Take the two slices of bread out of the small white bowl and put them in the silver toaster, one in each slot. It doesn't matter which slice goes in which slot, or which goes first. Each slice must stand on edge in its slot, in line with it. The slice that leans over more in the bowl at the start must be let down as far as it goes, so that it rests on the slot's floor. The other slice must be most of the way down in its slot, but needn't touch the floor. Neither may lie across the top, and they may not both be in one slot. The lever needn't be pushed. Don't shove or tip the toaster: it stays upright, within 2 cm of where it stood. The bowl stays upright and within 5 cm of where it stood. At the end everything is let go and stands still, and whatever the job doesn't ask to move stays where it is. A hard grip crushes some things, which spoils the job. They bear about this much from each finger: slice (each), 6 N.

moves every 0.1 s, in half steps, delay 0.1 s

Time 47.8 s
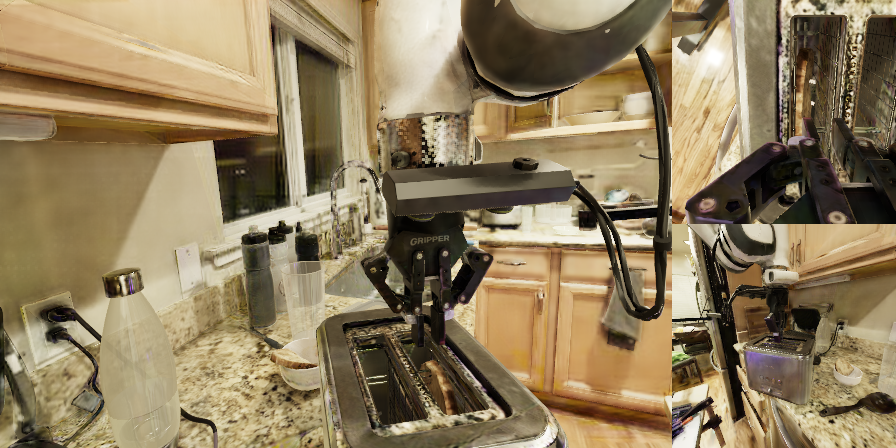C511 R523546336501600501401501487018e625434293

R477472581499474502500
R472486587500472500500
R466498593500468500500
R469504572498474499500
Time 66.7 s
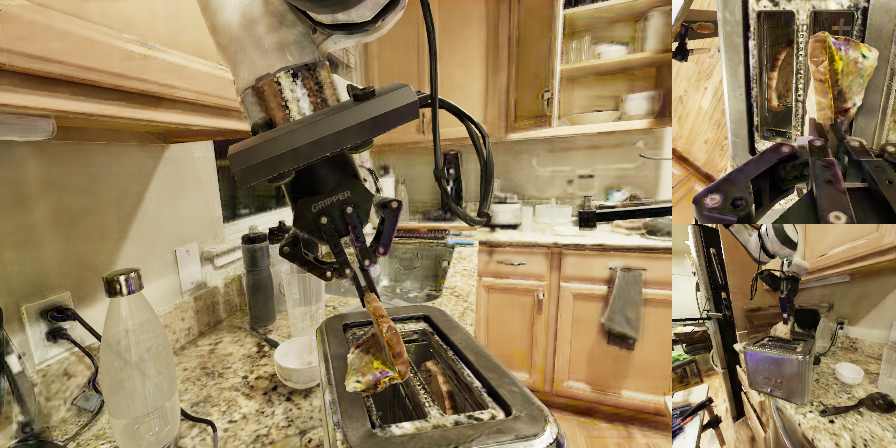C511 R509536334532595503406532488008e600438302

R505542498501500507500
R508550498499500511500
R513542498500500509500
R518538496498498512500
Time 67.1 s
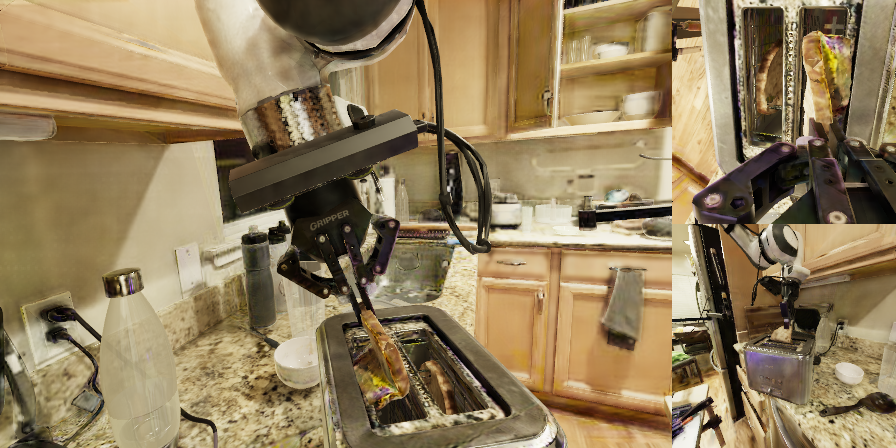C511 R508541334529596503405530487008e599438302

R518532496497498517500
R521530496496496519500
R524518495498496515500
R525512493498496515500
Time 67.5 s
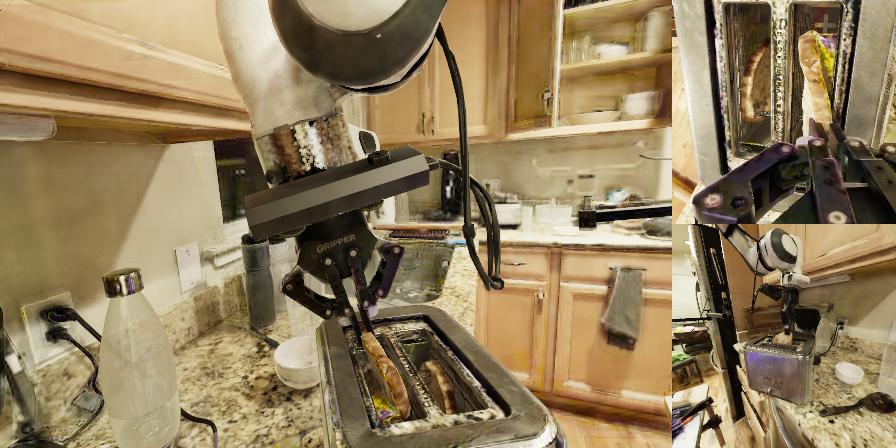C511 R507547335524597502404524486008e600438302

R525510493498496515500
R525512493497496517500
R526514494497496517500
R526514494497496517500
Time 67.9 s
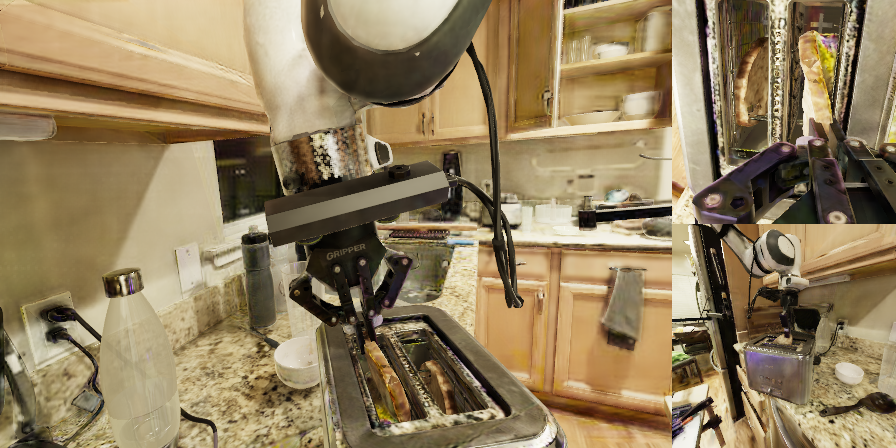C511 R508550335518598502403518485008e603437302

R525510493498496512500
R523504492498498508500
R518500492499498506500
R517498494
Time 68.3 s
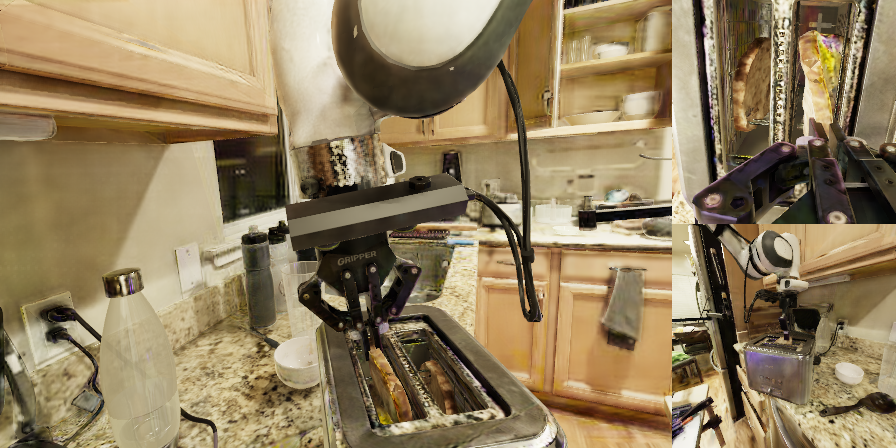C511 R509552335513599502402513484008e606436301

R517498494
R517498494
R515496494
R512496495
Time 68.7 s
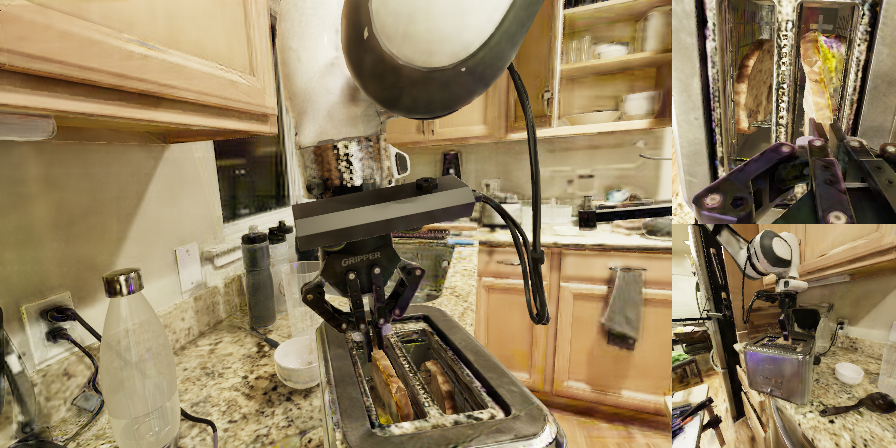C511 R510552335512599501402512484008e607436301

R506496497
hold
hold
hold
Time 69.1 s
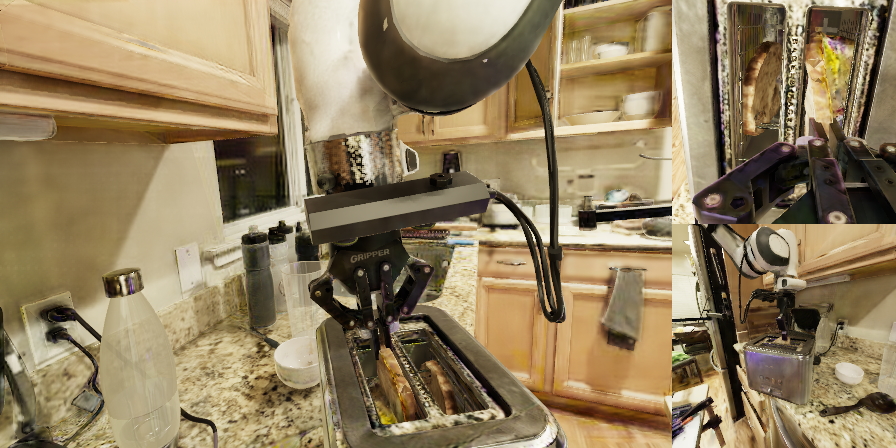C511 R511551334511599501402511483008e610435300

R497502501
R497502501
R497502501
R497502501
R497502501
R497502501
R497502501
R497502501
R497502501
R497502501
hold
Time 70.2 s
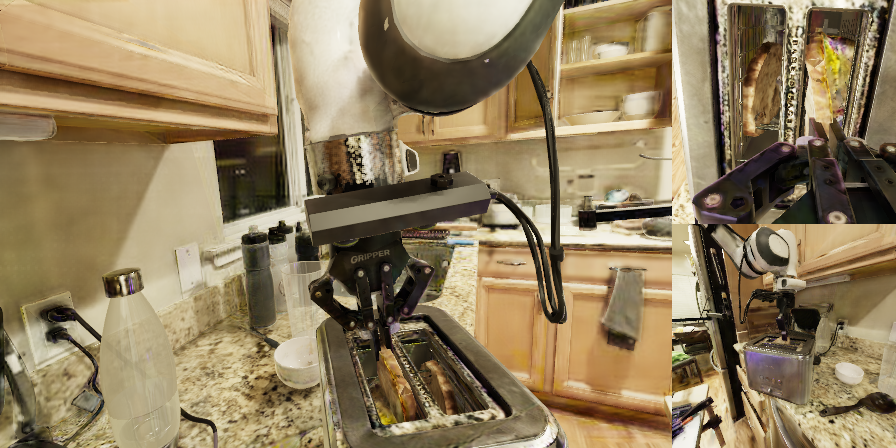C511 R512551334511599501402511483008e609435300

R496500503
R496498503
R496498503
hold
hold
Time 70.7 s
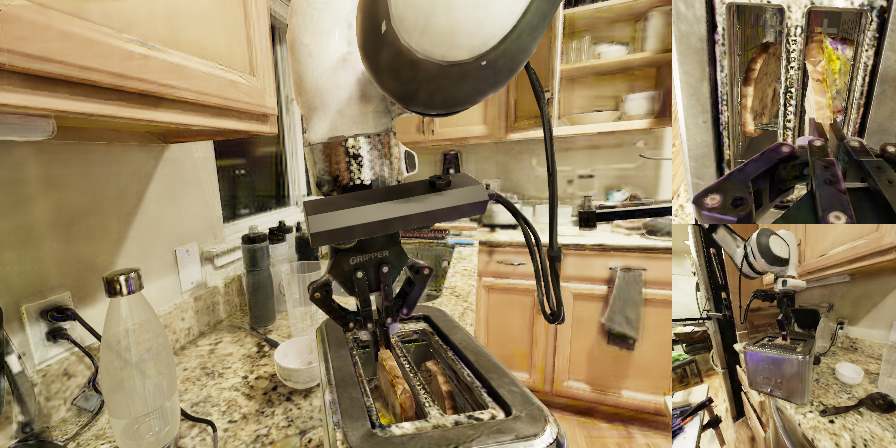C511 R511551334511599501402511483008e609435300

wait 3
R500506500500500504500
R500512500499500511500
R500514500498500512500
R504518497497500510500
R509520496499498506500
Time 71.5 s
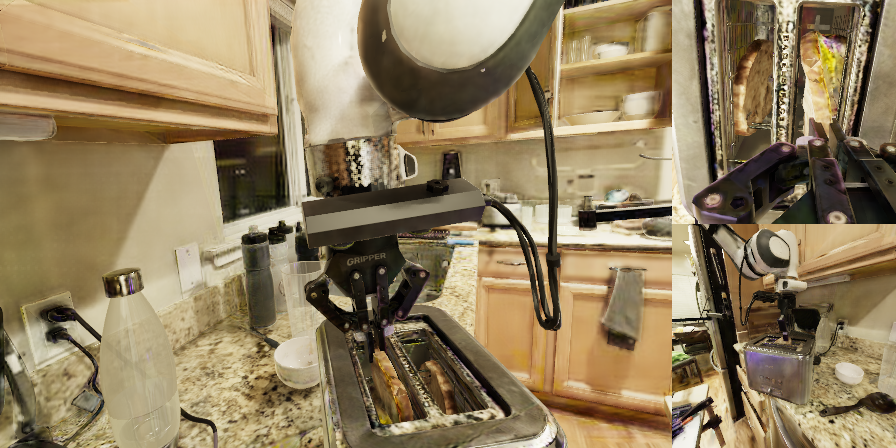C511 R510552334508600501402508484008e609435300

R507516495
R507518495
R506520497
R506520497
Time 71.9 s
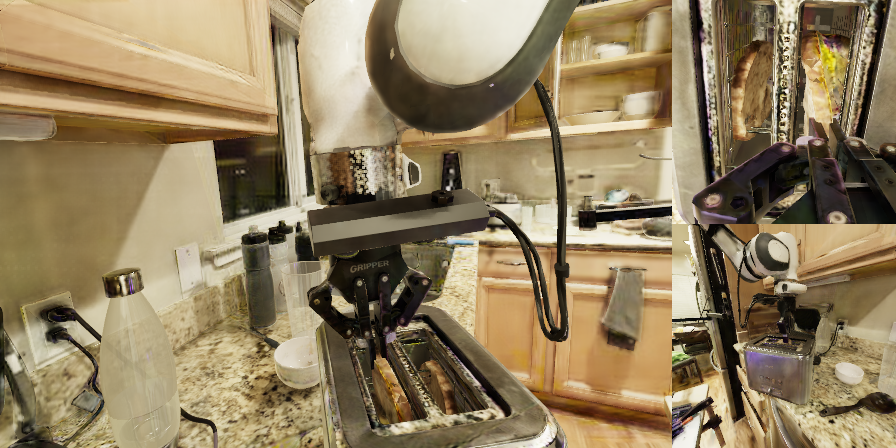C511 R510554334507600501402507484008e609435300

R506522497
R506522497
R504520497
R504520497
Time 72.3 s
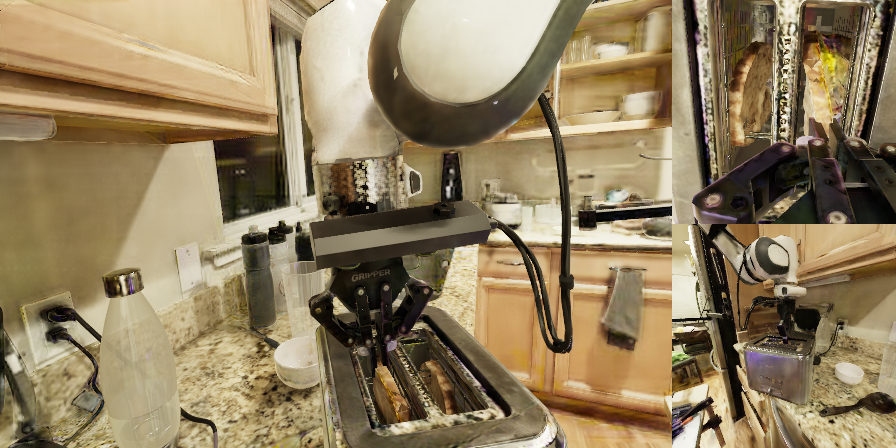C511 R510557334507600501402507484008e608436301

R504522497
R504520497
R504514497
R504510497
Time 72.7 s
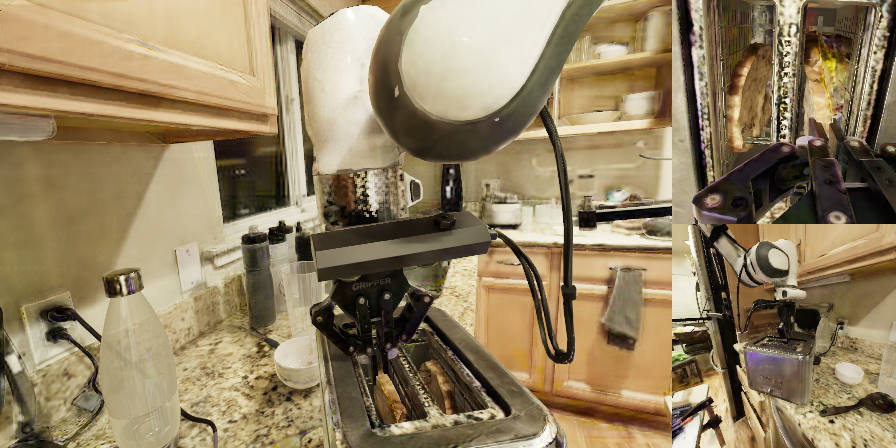C511 R510559334507600500402507484008e607436301

R504506497
R504504497
R504504497
R504504497
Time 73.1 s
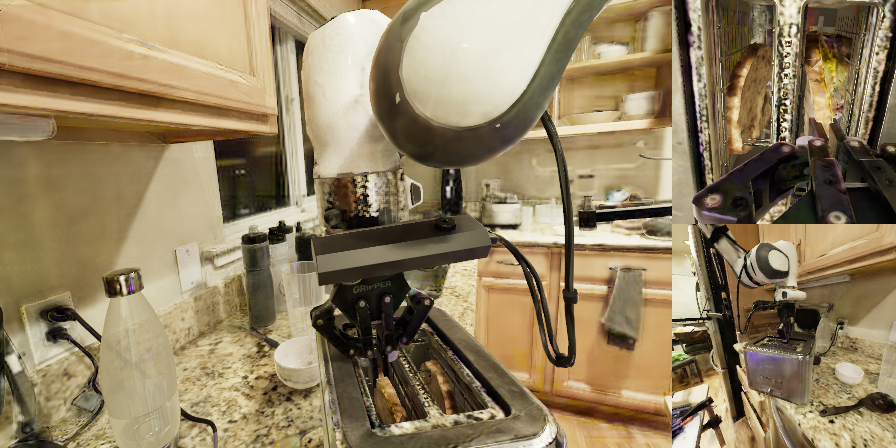C511 R510560334506600501402506483008e607436301

hold
R500500500
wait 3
R500500500498504503505
R503500499499508506505
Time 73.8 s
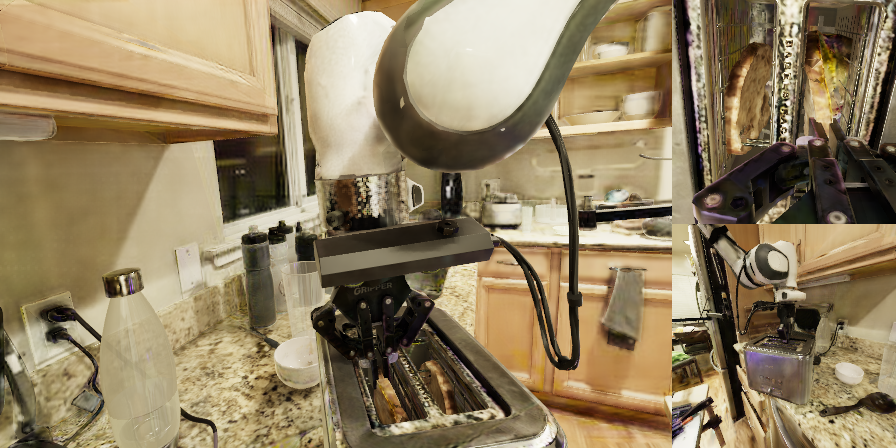C511 R510560334506600501402506483008e607436301

R503500499498510508500
R500500500500510509500
R502498501501508507500
R502498501500506504500
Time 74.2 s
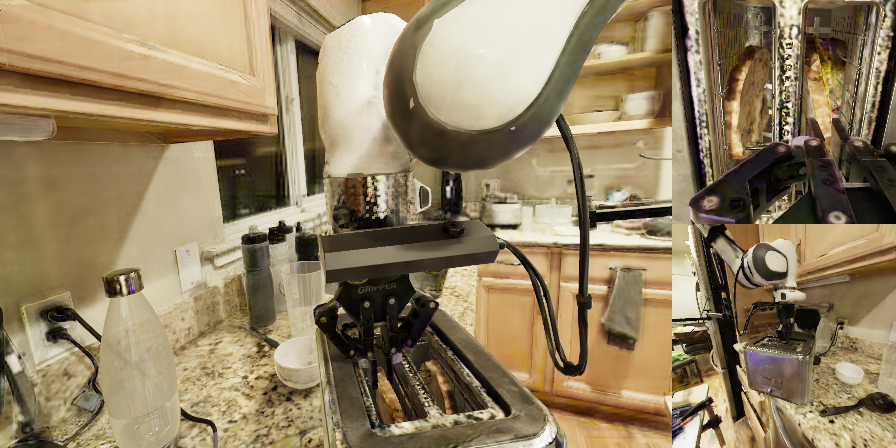C511 R511560334502600499401502486013e608435301

hold
hold
hold
R503498499
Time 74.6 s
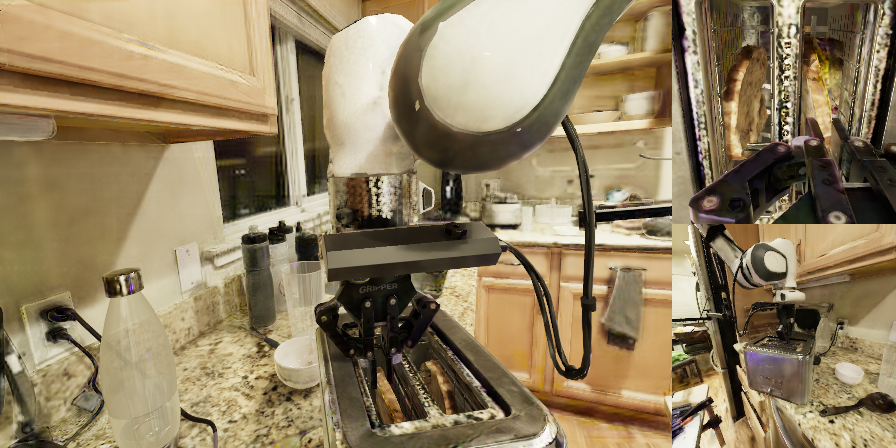C511 R510560334501600499401501487013e609435301

R503498499
R504498497
R504498497
R504498497
R503496499
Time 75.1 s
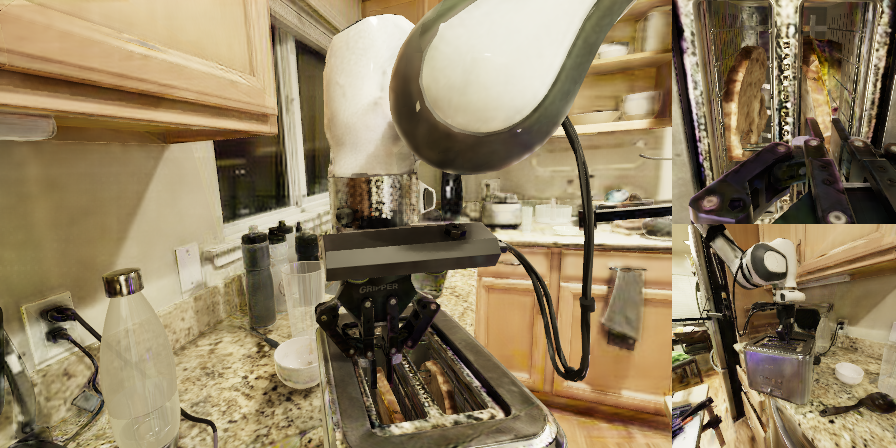C511 R511560334501600499401501488013e609435301

R503496499
hold
hold
hold
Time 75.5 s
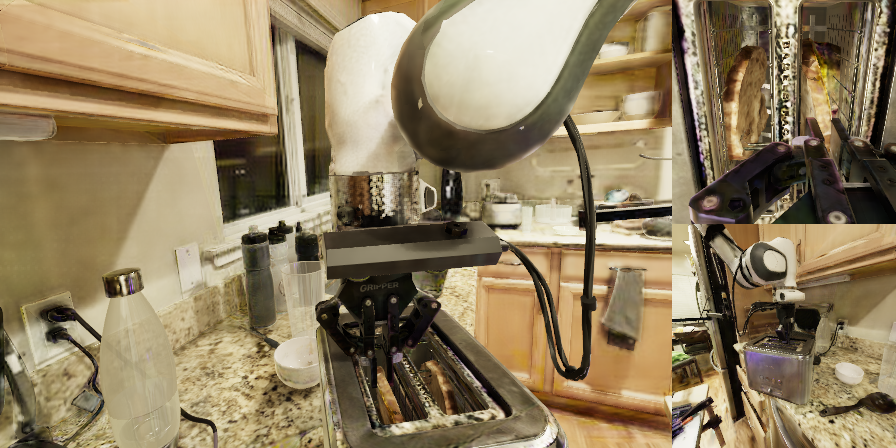C511 R511560334500600499401500488013e609435301

hold
hold
hold
hold
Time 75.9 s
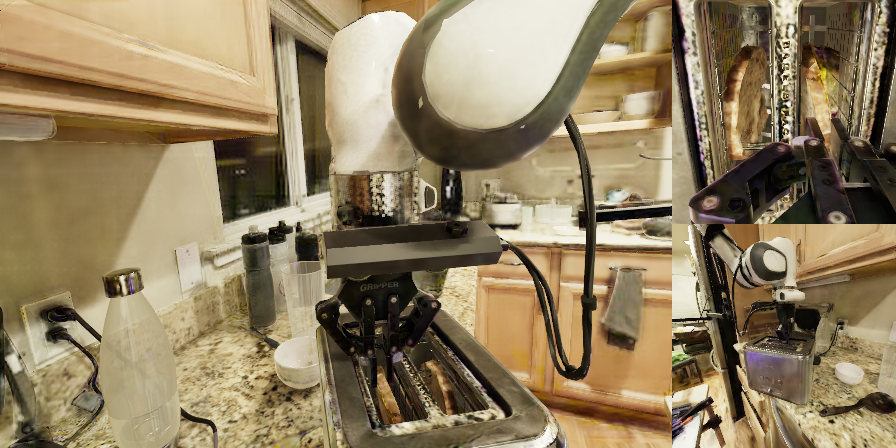C511 R511560334500600499401500488013e610435300

hold
hold
hold
hold
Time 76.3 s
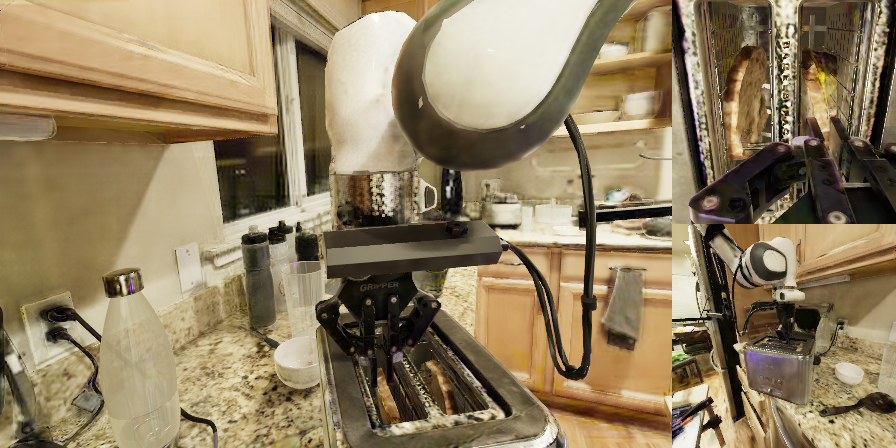C511 R511560334500600499401500488013e610435300

hold
hold
hold
R503492499
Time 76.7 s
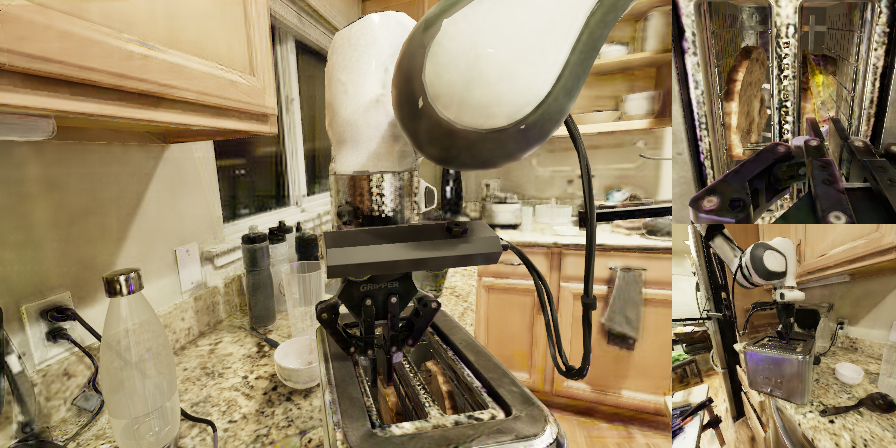C511 R511559334500600499401500488013e610435300

R503482499
R503474499
R503468499
R502464501
R501464503
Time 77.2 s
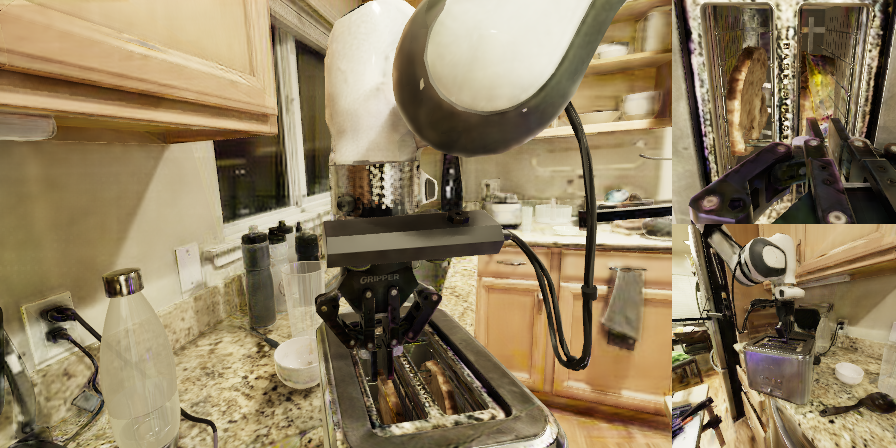C511 R511557334500600499401500488013e611435300

R501474503
R498484503
R493492505
R490496506
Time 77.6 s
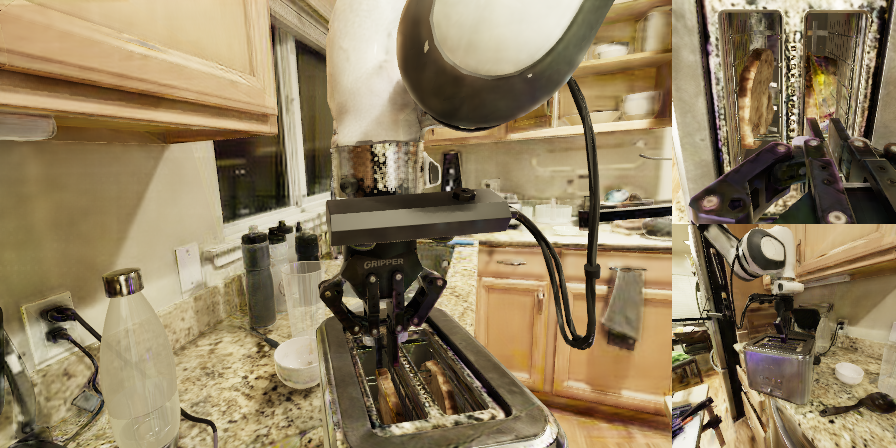C511 R512553333501600499401501488013e614434299

R489498508
R489498508
R489498508
R490498506
R492500507
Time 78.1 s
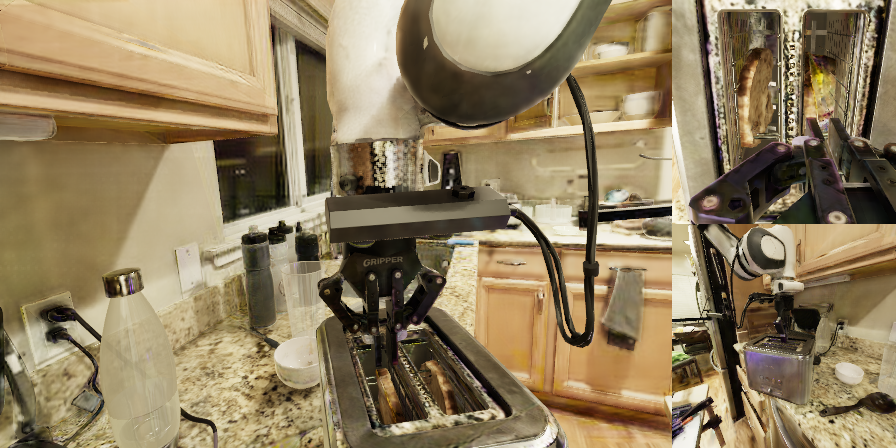C511 R512553334501600499401501488013e614434299

R493502505
R495504504
R496506503
R499506502
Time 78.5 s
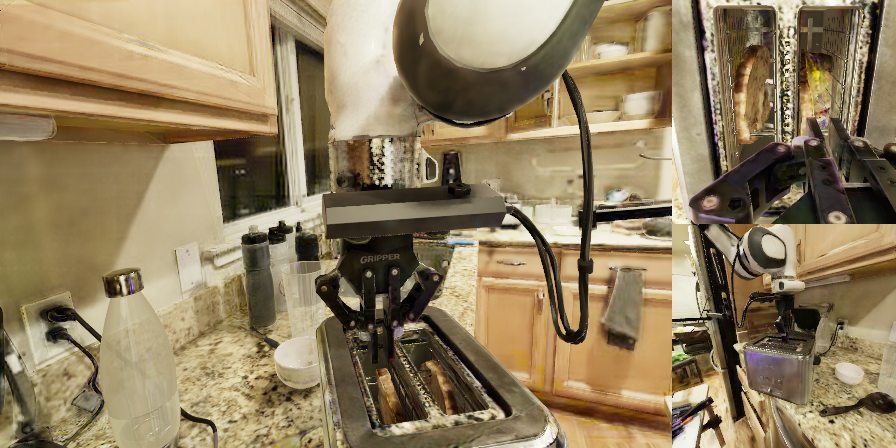C511 R511552334501600499401500488013e614435299

R499504502
hold
hold
hold
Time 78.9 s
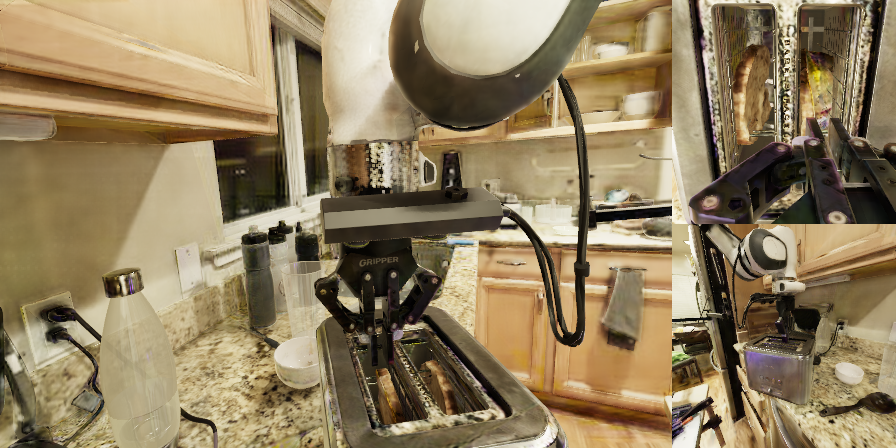C511 R511553334501600499401501488013e613435299

hold
R500478500
R500456500
R503436499
R509422496
R520412493502500497540
R528410491501500494540
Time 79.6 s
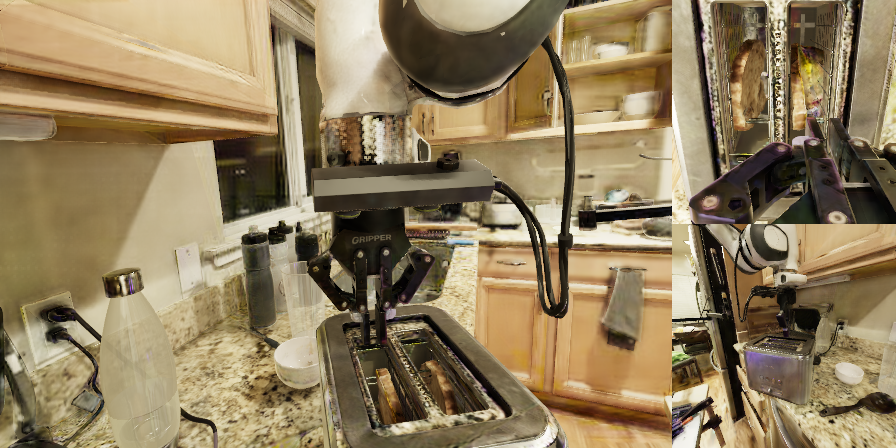C511 R509546335501600499401501488014e615434299

R536410488502500492540
R539412488501498489535
R534436489502498492526
R523462492501500494517
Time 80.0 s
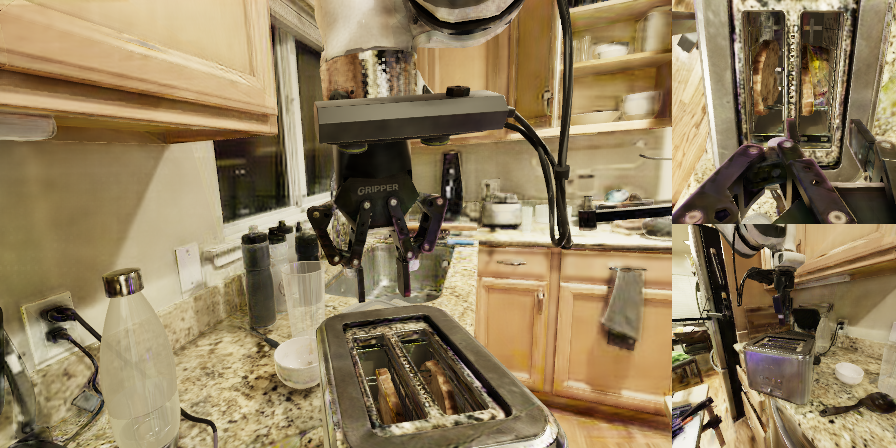C511 R513534334504600500401504488047e620434297

R517484494500500496508
R513494493
R512496495
R509496496
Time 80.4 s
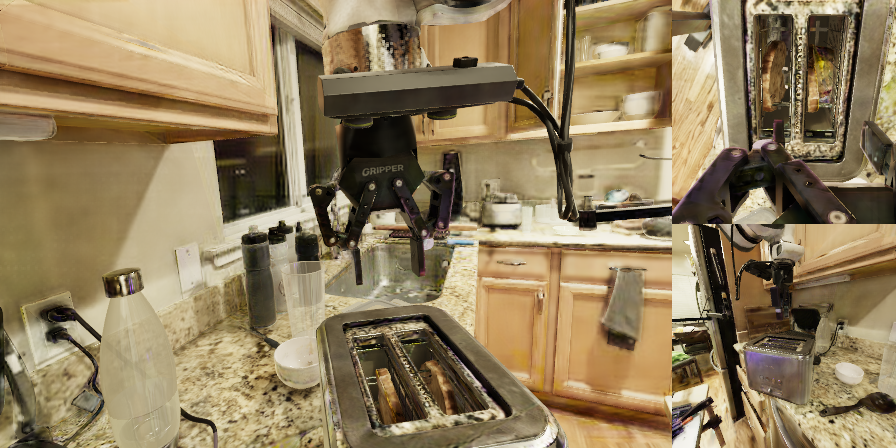C511 R514531334506600500401506487060e622434296

R507496495
R506496497
R504496497
R503496499
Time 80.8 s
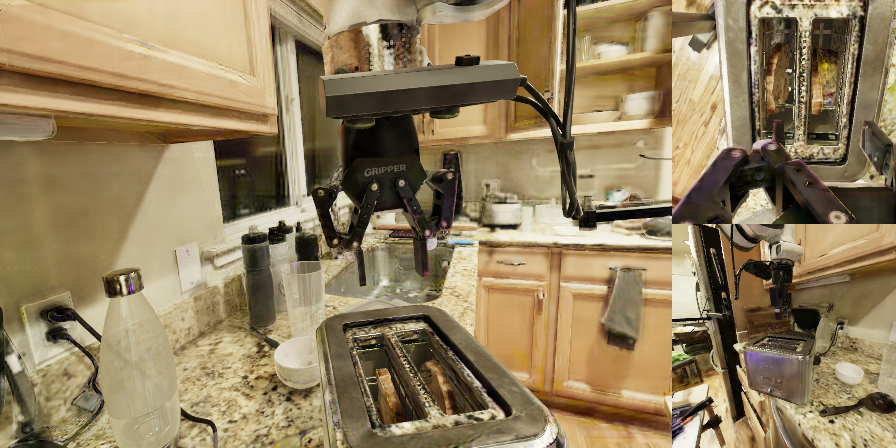C511 R515531333507600500401507487060e622434296

hold
hold
hold
hold
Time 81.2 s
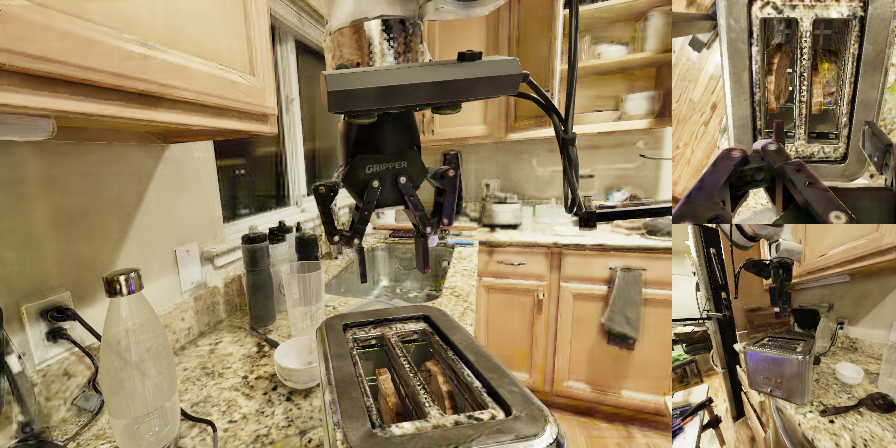C511 R515530333507600500401507487060e622434296

hold
hold
hold
hold
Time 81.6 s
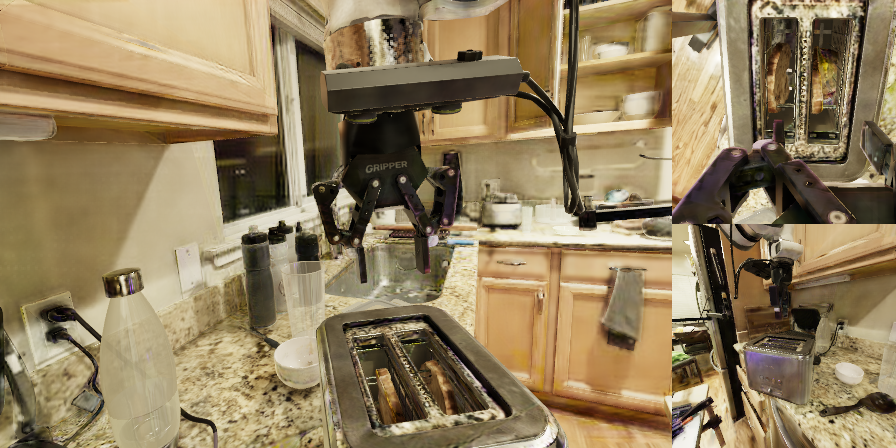C511 R515530333507600500401507487060e623434296

hold
hold
hold
hold
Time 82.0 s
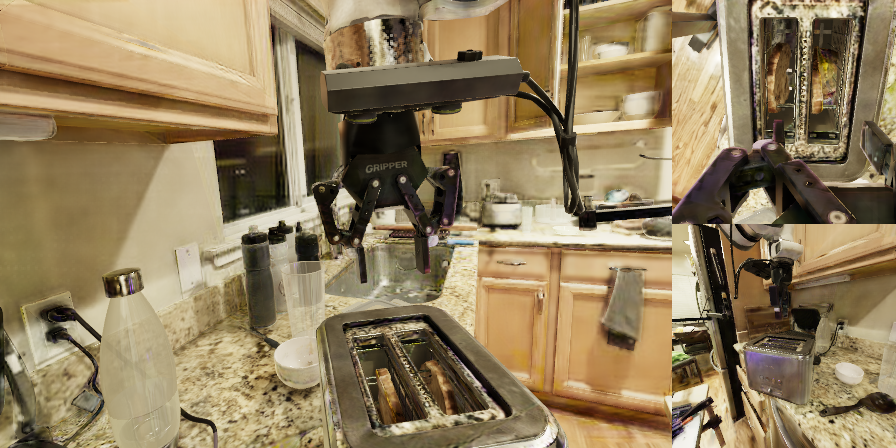C511 R515530333507600500401507487060e623434296

hold
hold
hold
hold
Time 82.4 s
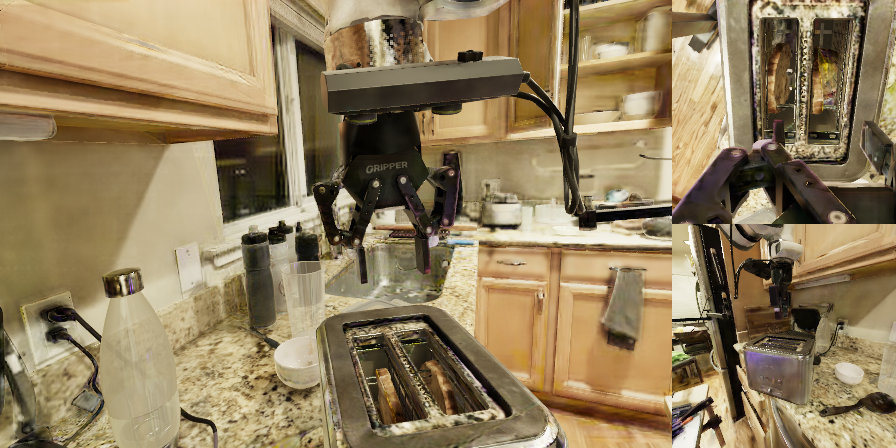C511 R515530333507600500401507487060e623434296

done
